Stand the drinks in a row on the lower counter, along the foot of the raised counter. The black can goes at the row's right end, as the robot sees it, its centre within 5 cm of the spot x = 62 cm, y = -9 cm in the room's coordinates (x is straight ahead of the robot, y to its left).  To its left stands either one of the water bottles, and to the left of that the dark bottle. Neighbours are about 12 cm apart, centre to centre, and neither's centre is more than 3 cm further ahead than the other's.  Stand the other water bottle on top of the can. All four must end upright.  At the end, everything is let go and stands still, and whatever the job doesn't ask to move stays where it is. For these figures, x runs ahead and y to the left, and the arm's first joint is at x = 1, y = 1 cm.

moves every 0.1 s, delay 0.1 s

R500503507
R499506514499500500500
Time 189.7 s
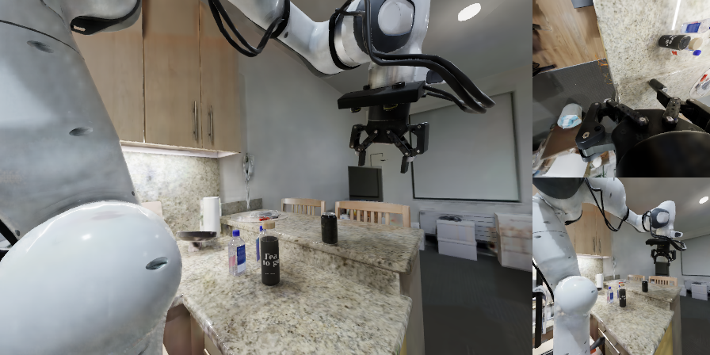C499 R569493360505594534441475577088e454432291

R499512531497499500500
R500516545496499500500
R501523560494498500500
R502527569492497500500
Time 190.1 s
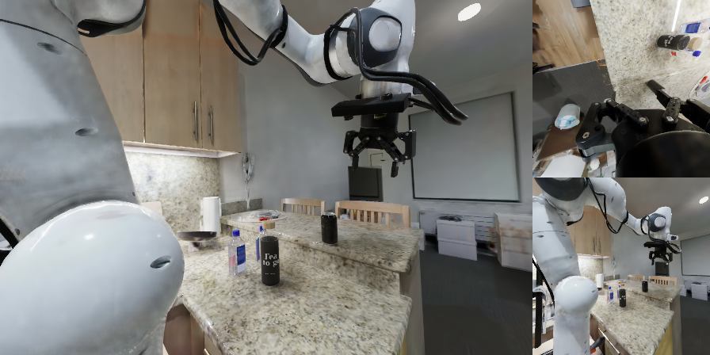C499 R567496368505594533439477576088e456431294

R505528574490496500500
R507528576488496500500
R510528576486496500500
R512527577486496500500
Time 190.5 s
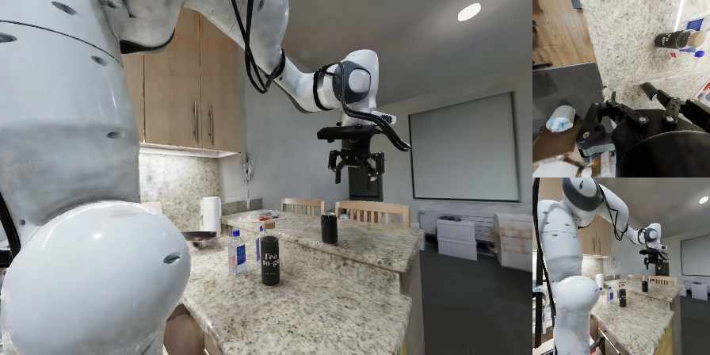C499 R564505390502597525436482574088e464432305

R512527577486496500500
R511527576485496500500
R510526575486496500500
R510526576486496500500
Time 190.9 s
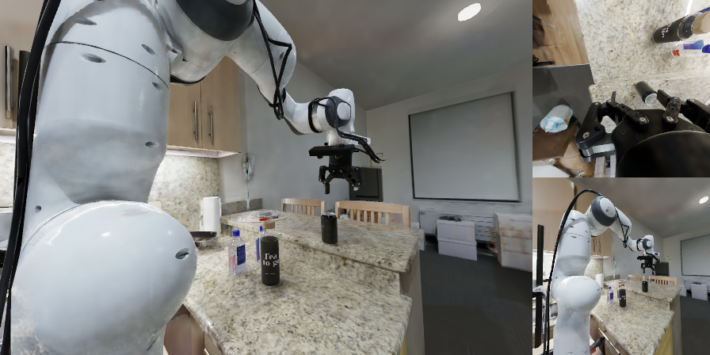C499 R563514413501599514432490572088e474437322

R510523570488497500500
R511521565490498500500
R512515551492499500500
R512510539494499499500
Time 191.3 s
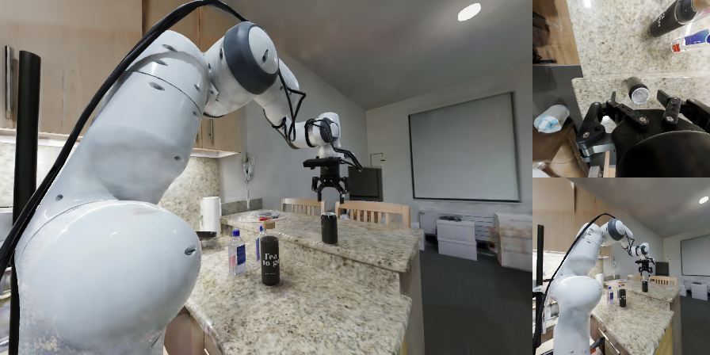C499 R562523433499600505428496570088e483446339

R511503523495500499500
R509498512497501499500
R507495505497501499500
R506494501
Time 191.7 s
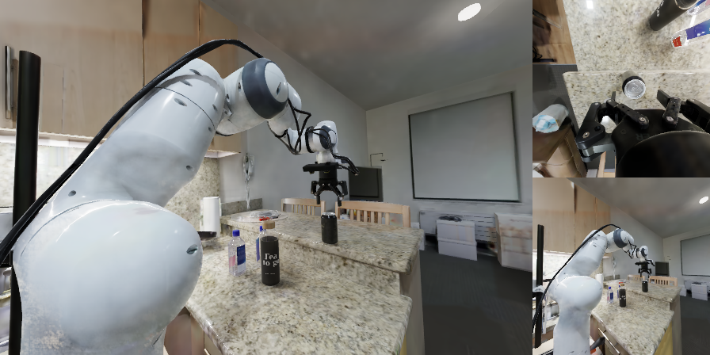C499 R564526441499600502428498569088e487453347

R505495500
R505496499
R504498500
R503499500
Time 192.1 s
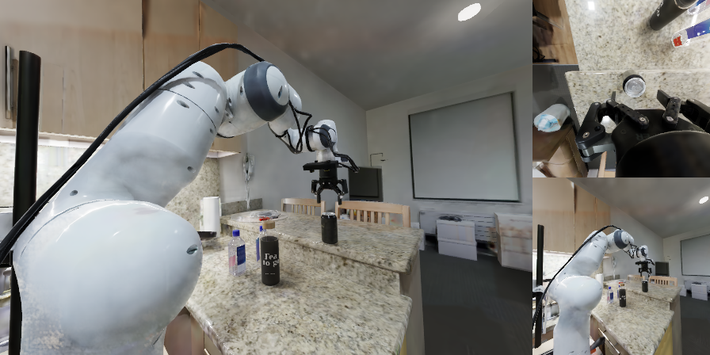C499 R564525441500600500428500569088e487454348

hold
hold
hold
hold
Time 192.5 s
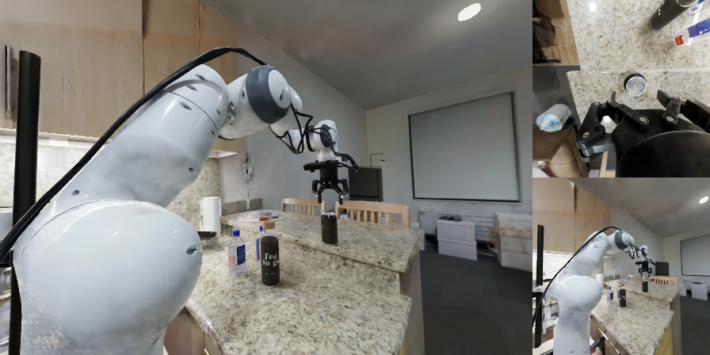C499 R565525441500600499428501570088e488455349

hold
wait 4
R497508501
R494517503
R494531504
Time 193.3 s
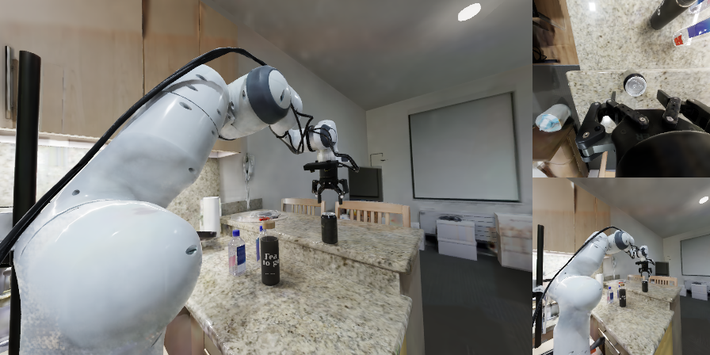C499 R565525441500600499428500570088e488455349

R496543504
R498544503
R499541502
R499530501
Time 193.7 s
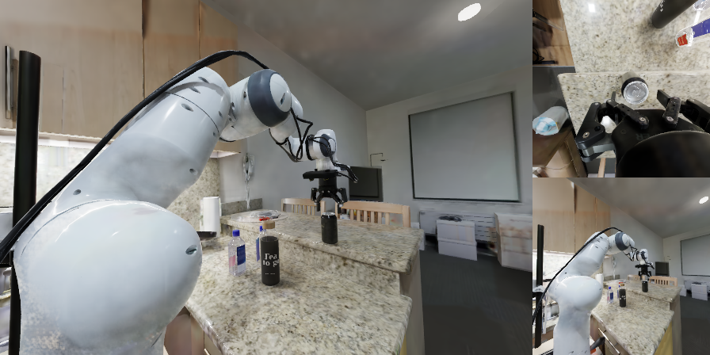C499 R564535442499600499428500570088e488456350

R499521501
R499513501
R499509501
R499506501
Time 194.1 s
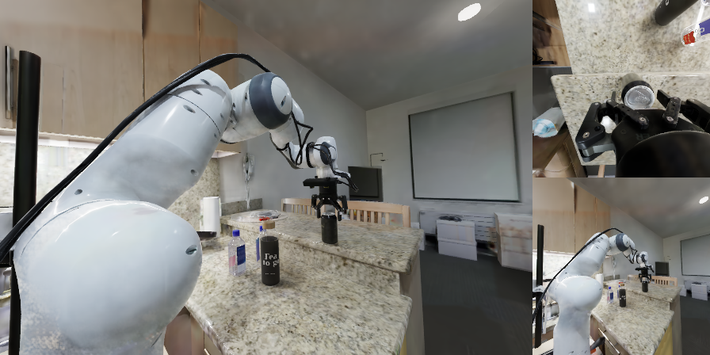C499 R564541442499600498428500570088e489457350

R499505501
R499505501502500499460
R499505501502500499460
R499504500501500499460
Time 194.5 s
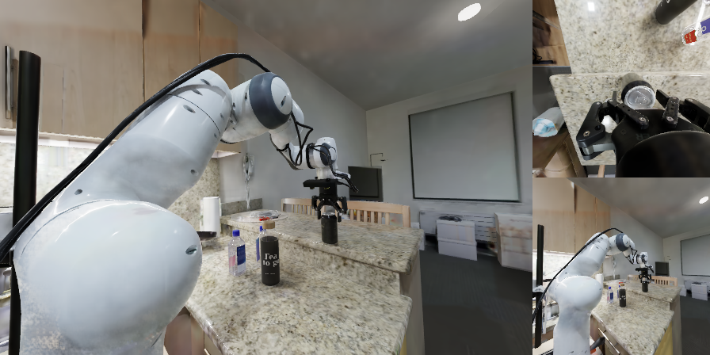C499 R564542442499600499428500570080e489457350

R498501499501500499460
R498499499500500500460
R498499499500500500460
R498492499500500500460
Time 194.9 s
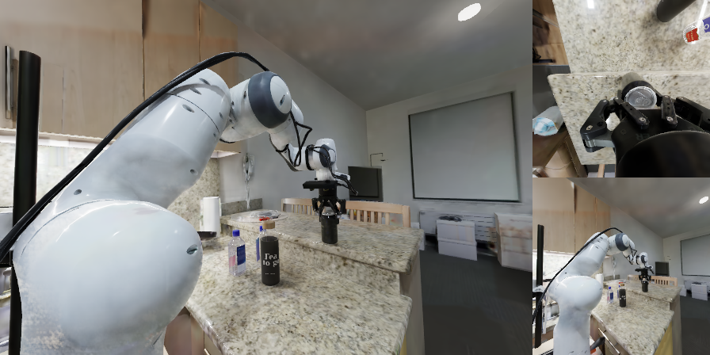C499 R564543442500600500428500569067e488457350

R499485499
R499471499
R500458499
R500454499
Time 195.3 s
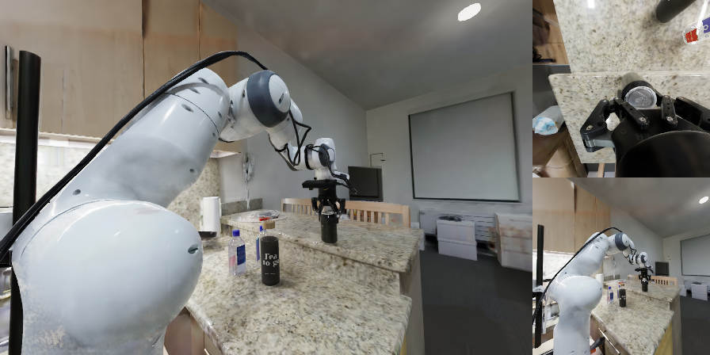C499 R563541442501600500428501569067e488456350

R500455499
R501467500
R502479501
R502487501
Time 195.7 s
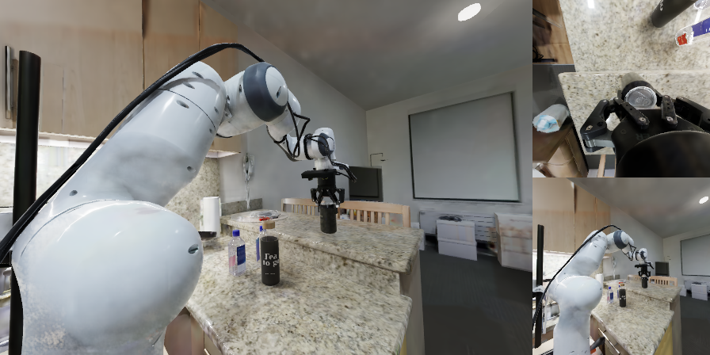C499 R563532442501600501428500569067e487454348

R502491502
R503491502
R503491502
R503491503
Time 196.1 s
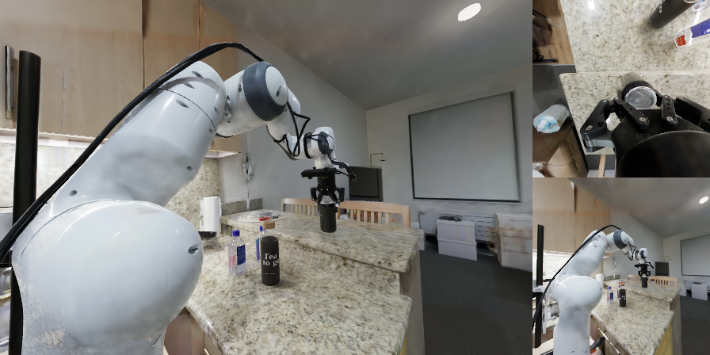C499 R563531441500600500428500569067e487454348

R504493504
R504497504
R503500503
R502502502
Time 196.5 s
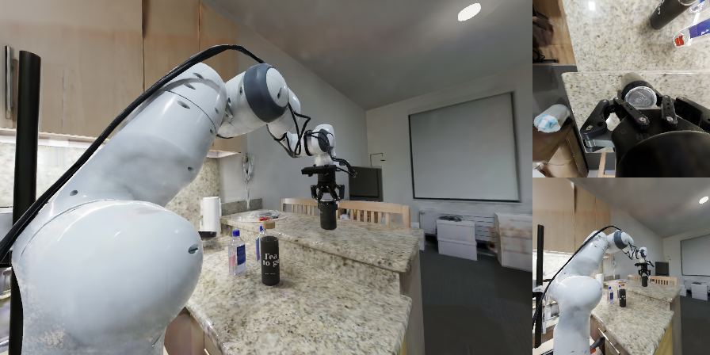C499 R563529442500600500428500569067e487455348

hold
hold
hold
R499498499
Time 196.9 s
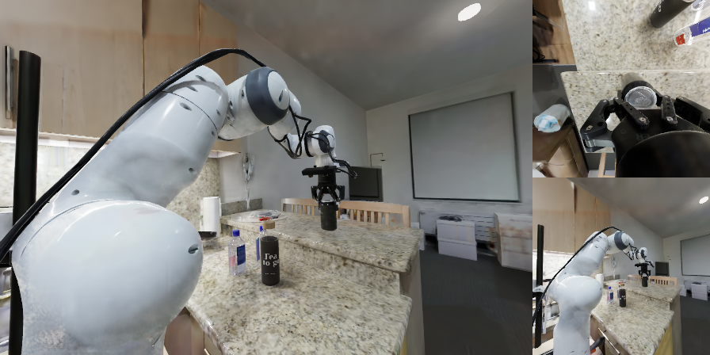C499 R564529442501600499428501569067e487455349

R499498499
R499499498
R499499498
R499499498
R498499499
R498499499
R498499499
R500499491
R503499483
R508500466
R512500451
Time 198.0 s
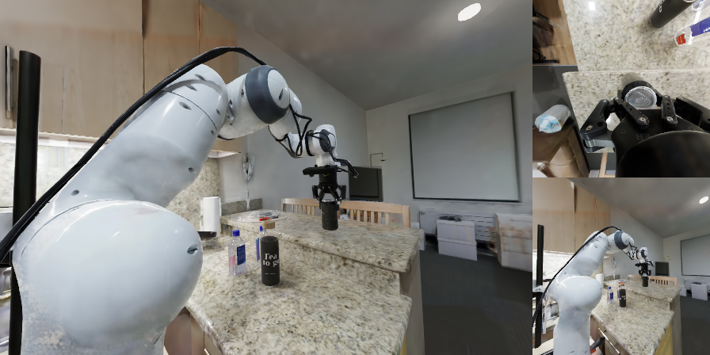C499 R565529440500600499429501570067e487454348

R517501434
R520501424
R520503418
R518505417
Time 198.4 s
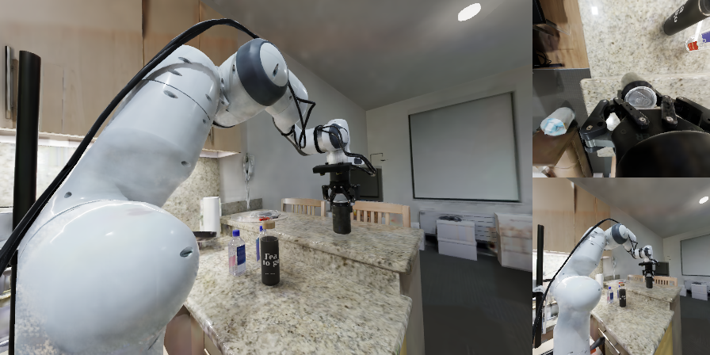C499 R572529423499600498430501571067e487449340

R513516426502498499490
R510526436502497499490
R505545454502497499490
R502559469502497499490
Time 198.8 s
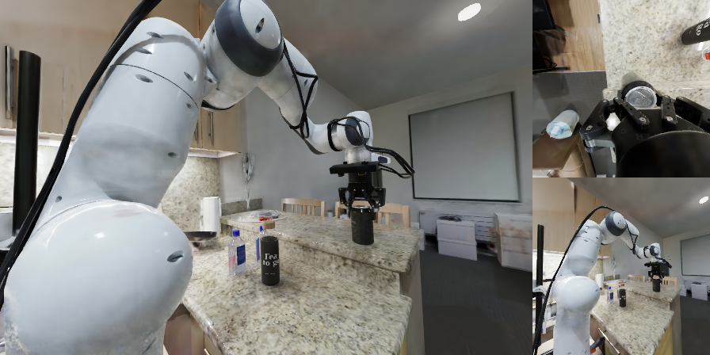C499 R579532401499600498430500571067e485443331

R499565484502497499490
R498565494501497498490
R499557499501498498490
R501551502501498498490
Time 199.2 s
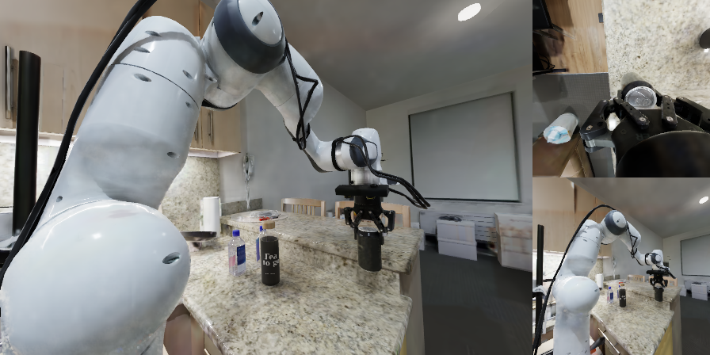C499 R578550394499600498430500571067e486443331

R501542504502498498490
R502537504502497498490
R502531504502497499490
R502527504502497499490
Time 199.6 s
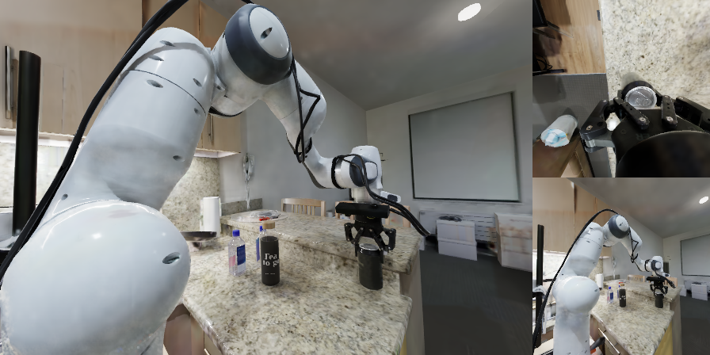C499 R578562394499600499430500571067e488446334

R502523503501498499490
R502521503501498498490
R502518503501498498490
R502517503502498498490
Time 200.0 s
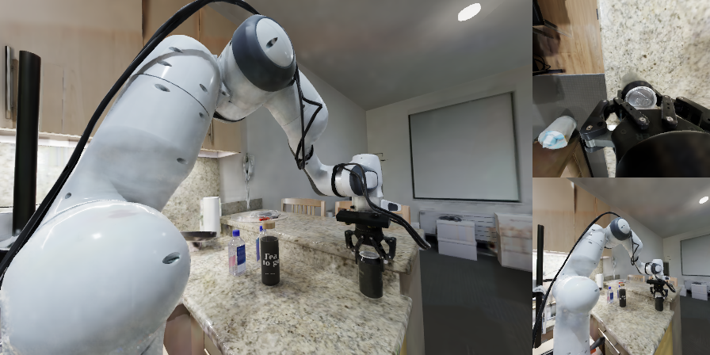C499 R578568394499600498430500571067e490448336

R502515503502498499490
R502514502502498499490
R502511502501498499490
R502508502501498498490
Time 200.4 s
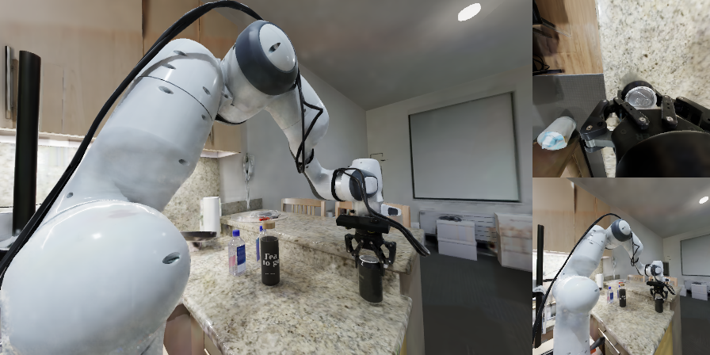C499 R578571394498600499430500571067e491449337

R502506502501498498521
R502505502502498498521
R502505502502498498521
R501505501501498499514
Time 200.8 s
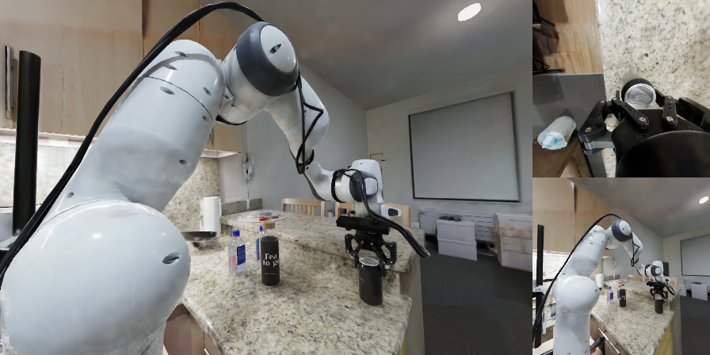C499 R579571394499600499430500571077e491449337

R499506500501498500506
R498506499
R499506499
R500504499
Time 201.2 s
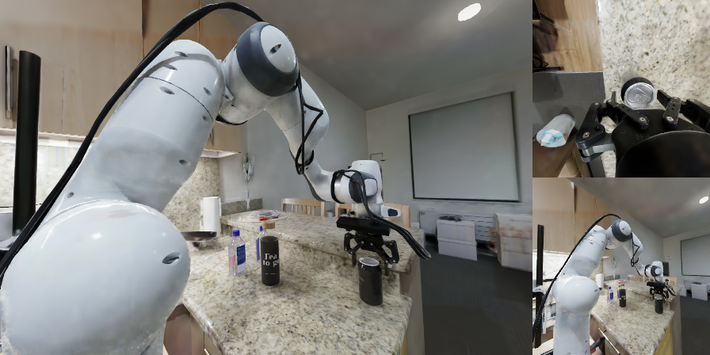C499 R579572395500600500429500570088e491449337

R500502499
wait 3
R501492501
R501483501
R500466501
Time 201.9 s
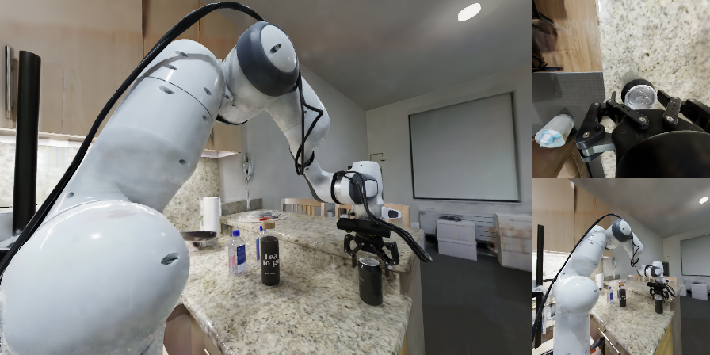C499 R578572395500600500428500570088e491449336

R499449501
R488443508
R478444515
R461455530
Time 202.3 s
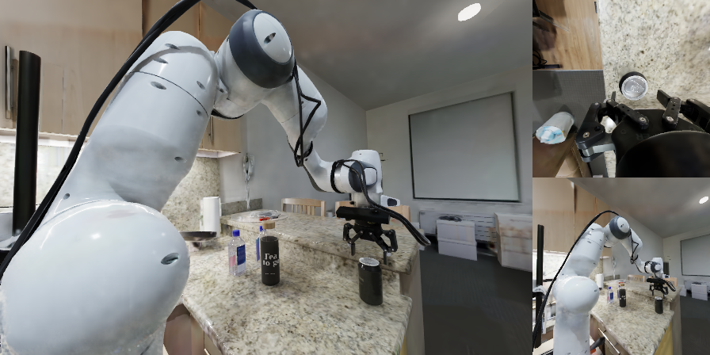C499 R578562397500600503428498569088e488446334

R448465542496501500500
R440475551495501499500
R437480554495501499500
R438482553495502499500
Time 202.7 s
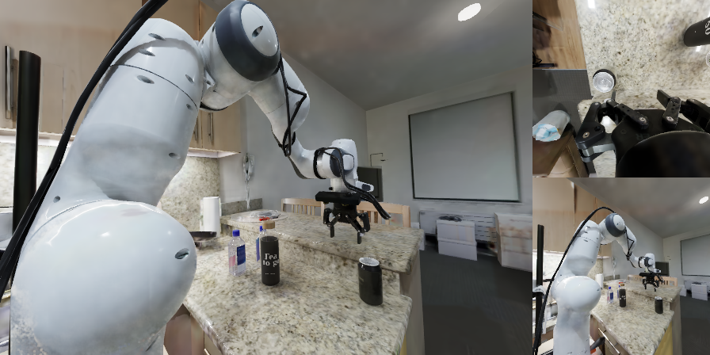C499 R564552412499600504427497568088e482443333

R441482551496502499500
R443482550496502499500
R444481551496502499500
R444481550495502498500
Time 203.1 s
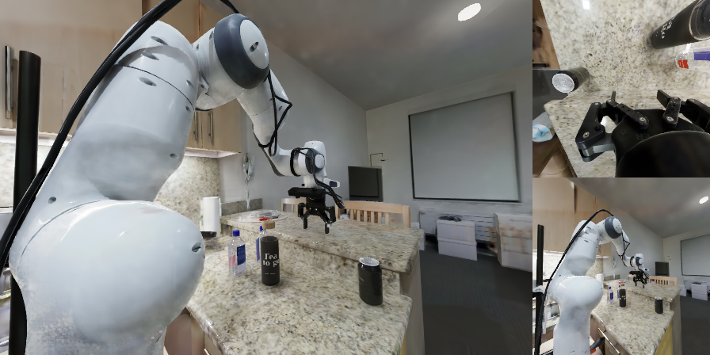C499 R543548430498600504427496568088e477443337

R444482551495502498500
R441484548495502498500
R438486544495503497500
R433487533495503497500
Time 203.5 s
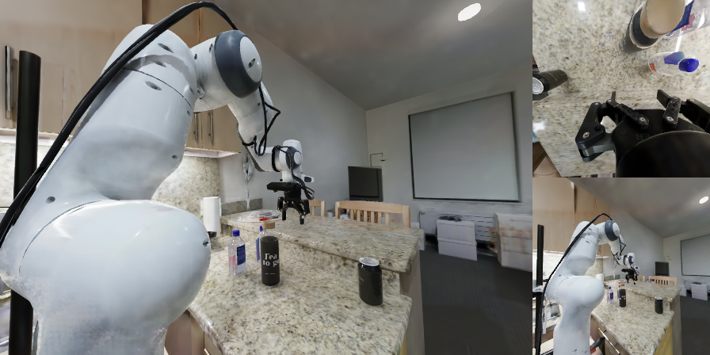C499 R523543446497600504427495568088e472443340

R428487523495503497500
R425486506496502497500
R424485492496502497500
R425483475496502497500
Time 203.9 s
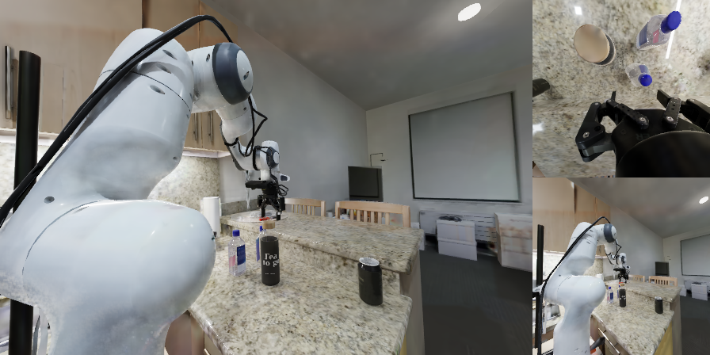C499 R499540456497600503427496568088e467443342

R425483462496502496500
R431487457497503496500
R437491456497503496500
R457501463498503496500
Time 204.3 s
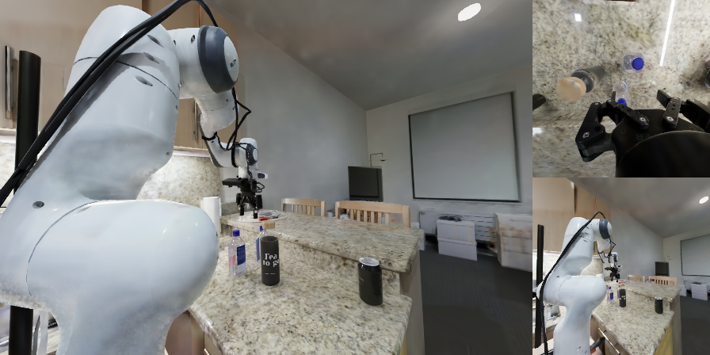C499 R475537451496600501427497568088e460439335

R474510472499502496500
R492511481499502496500
R501508487499502496500
R505502492499502496500
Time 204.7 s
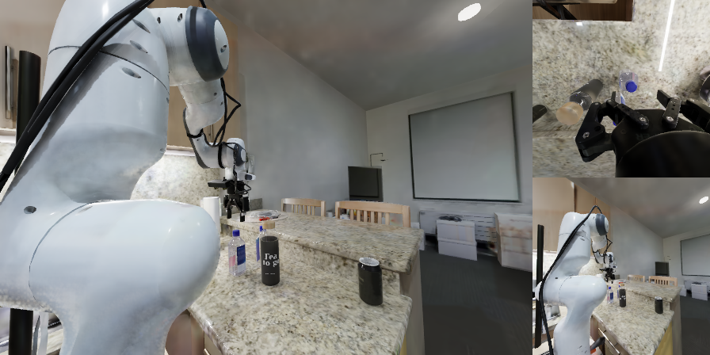C499 R464539444496600500427497568088e457436329

R505498494500502496500
R505497495500502496500
R505497495500502496500
R504497495500502497500
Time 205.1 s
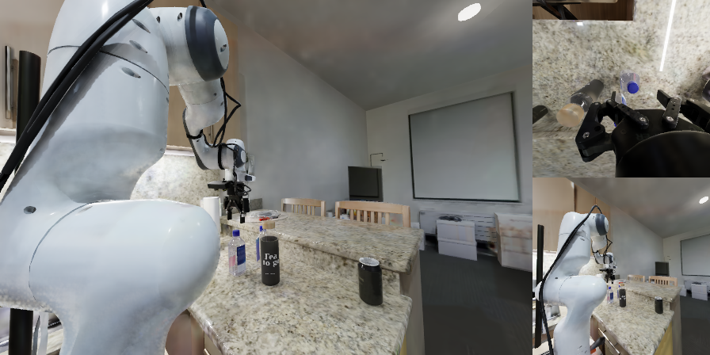C499 R465540443498600500427498569088e457436329

R502498496
R501499497
hold
hold
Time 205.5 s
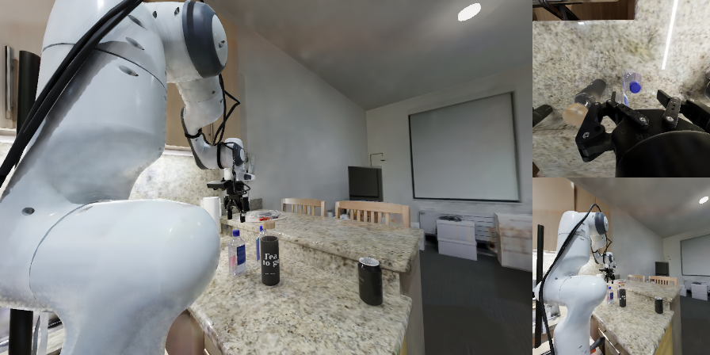C499 R465539442500600500428500570088e457435328

hold
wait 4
R498507503
R497514506
R497524506
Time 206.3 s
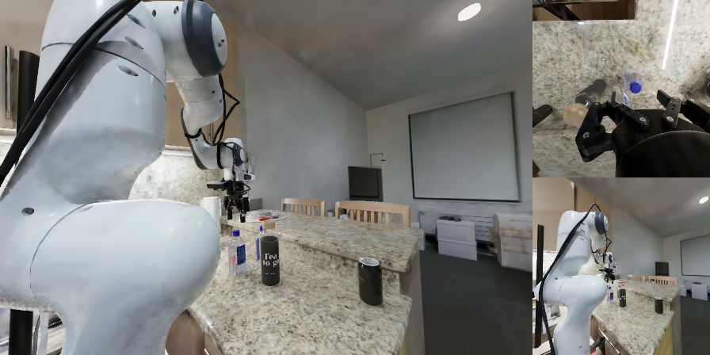C499 R465539442500600500428500570088e457435328

R497532506
R498532505
R499529504
R500521504
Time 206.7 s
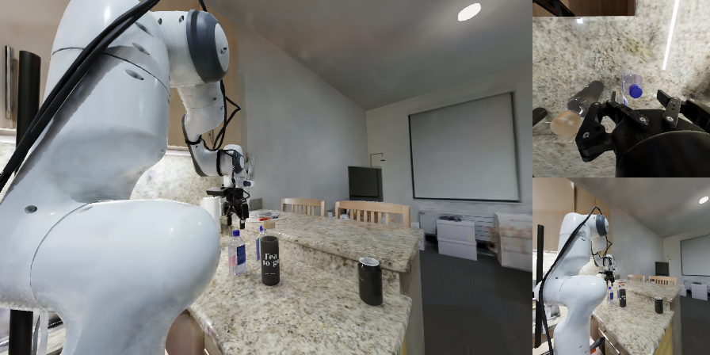C499 R464547443500600500428500569088e457437331

R500515503
R500510503500500500460
R500507503500500499460
R500506502500500499460
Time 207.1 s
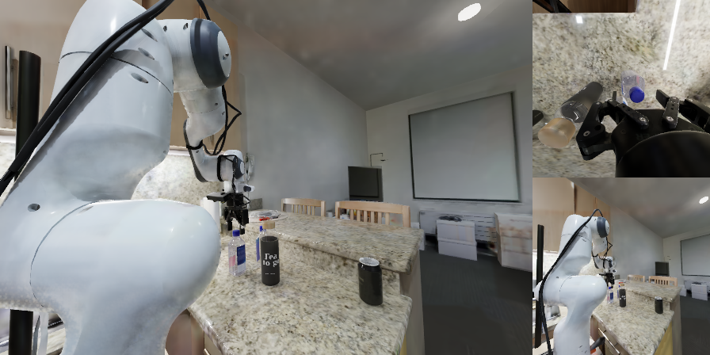C499 R464551443500600500428500569080e458437333

R500505502499500500460
R500504502499501500460
R501504502499501500460
R501503502499501500460
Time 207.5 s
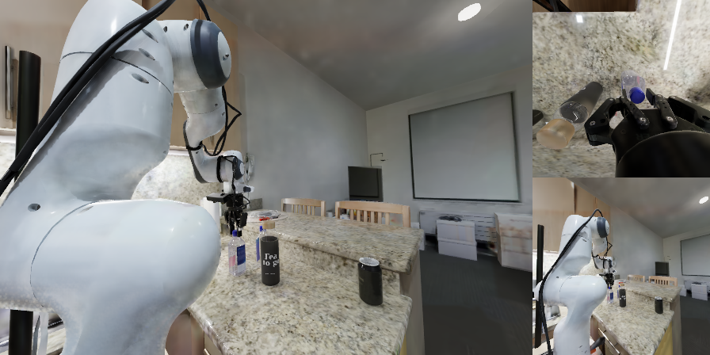C499 R464552443500600500428500569043e458437333

R501503502500500500461
R501503502500500500469
R501503502500500500469
R501492502500500500469
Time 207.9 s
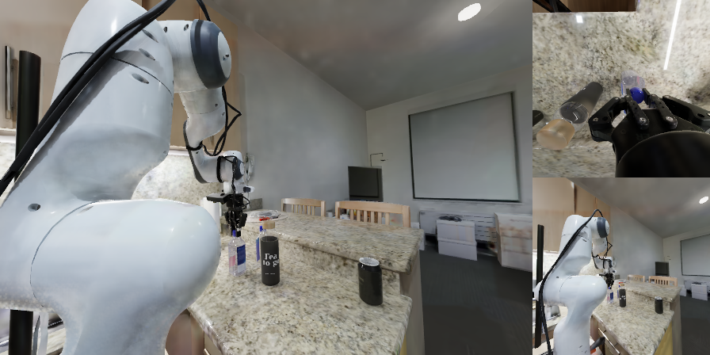C499 R464552443500600500428500570031e458438333

R501482502
R501471502
R501461502
R500463502
R500468500
R500475497
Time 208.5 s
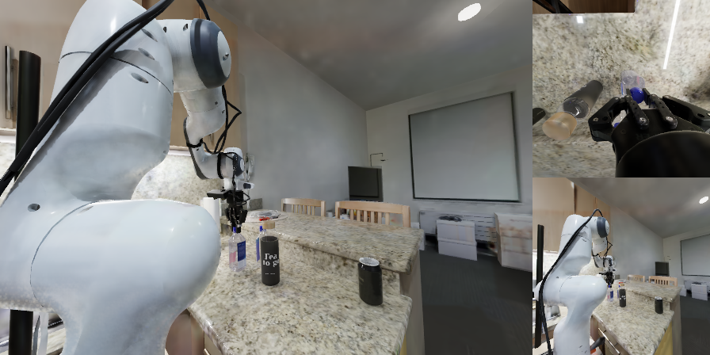C499 R465548444500600500428500570031e457437333

R499480496
R499482496
R499484497
R499488498
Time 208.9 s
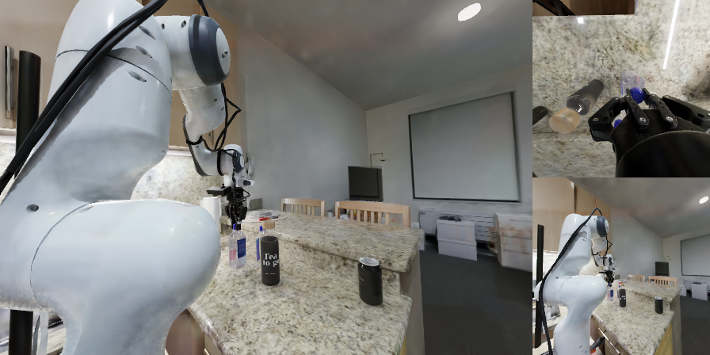C499 R465545444500600500428500570031e457437331

R499494498
hold
R499503500
R499504500
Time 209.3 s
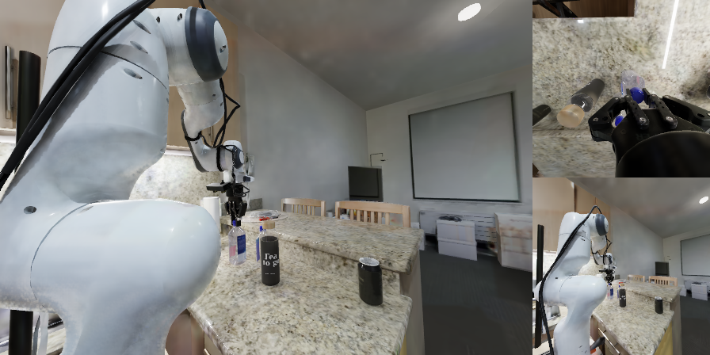C499 R465541443501600500428500570031e457436330

R499504500
R499504500
R500503501
R500503501
R500502502
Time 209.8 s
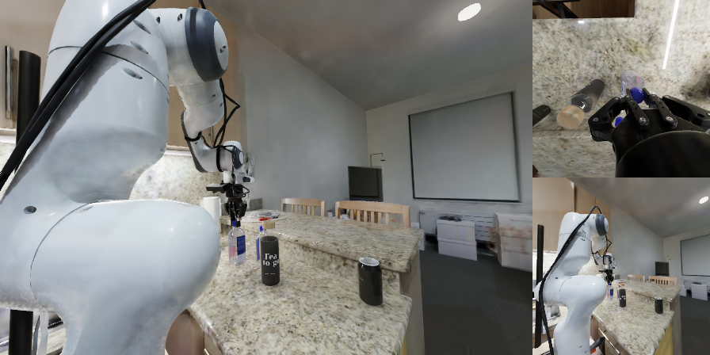C499 R464542443501600500428501570031e457436330

R500501502
R500500502
R500499502
R499499502
R501499494
R503499486
R508498466
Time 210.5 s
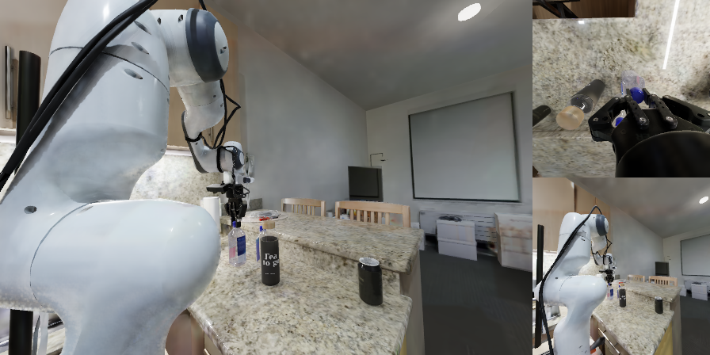C499 R465543443501600500428501570031e457436329

R511497448
R515494428
R517492414
R518491405
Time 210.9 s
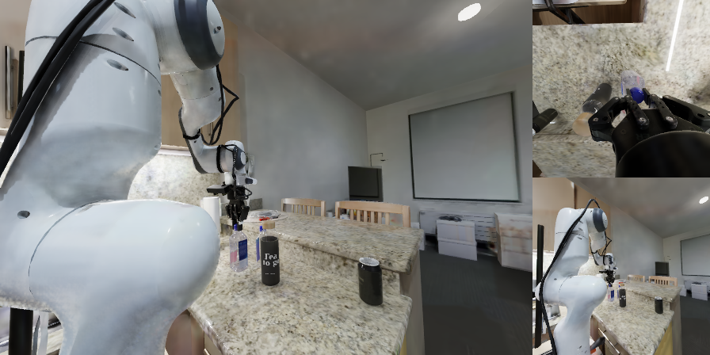C499 R468543432500600498429502570031e457434321

R518492401
R523493409
R528494417503499501490
R540494439
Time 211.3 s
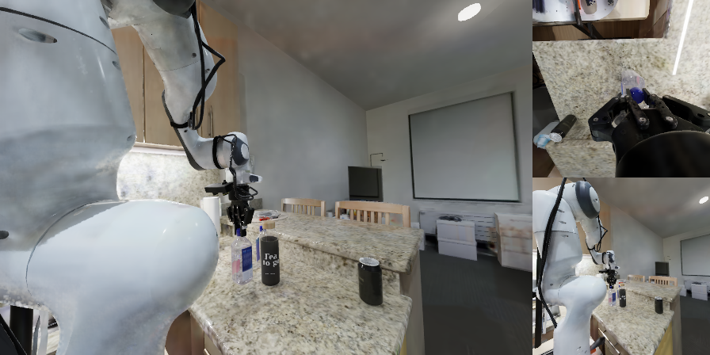C499 R476542407501600498429502570031e454431300

R551494457
R565494482
R575495501
R582496515
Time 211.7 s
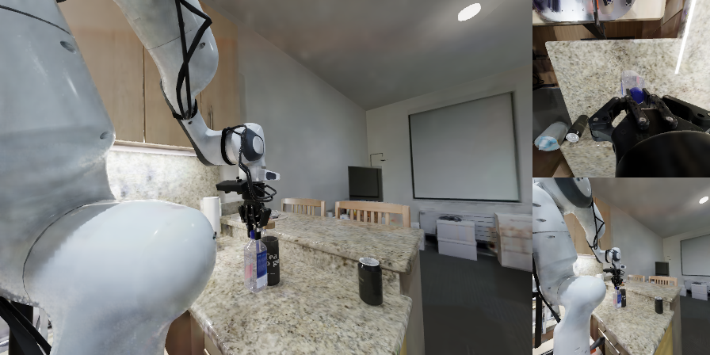C499 R490540395499600501429499570031e453432290

R586497526
R589499531498498498490
R591501533497498498490
R591502533497499498490
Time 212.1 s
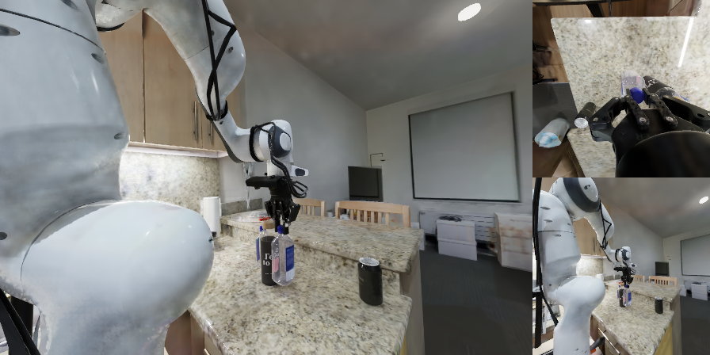C499 R513538400499600503429497570031e458431300

R589501533497499499490
R580502531
R571502528497499501490
R559506524497499501490
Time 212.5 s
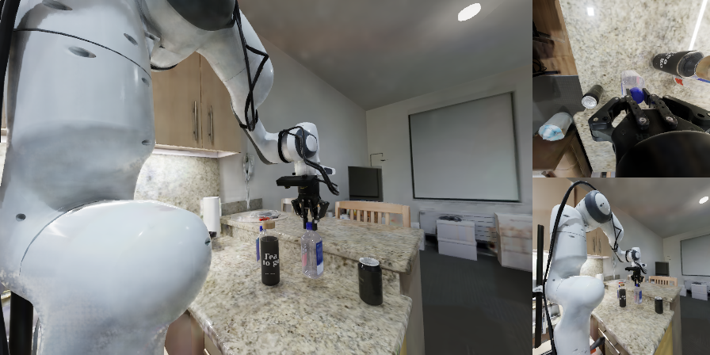C499 R538538408501600502429499570031e467433316

R551509521497499501490
R538514516498499501490
R529519512498499502490
R518520508
